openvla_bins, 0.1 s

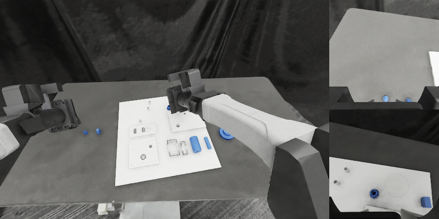R 60 -13 613, -25 -15 96, 94 -28 20, 56. L -348 55 533, -14 -12 98, 97 -19 12, 38. Camera 544, -2 -61 -79

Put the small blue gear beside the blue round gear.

126 127 129 128 128 128 192 128 128 128 128 128 128 131
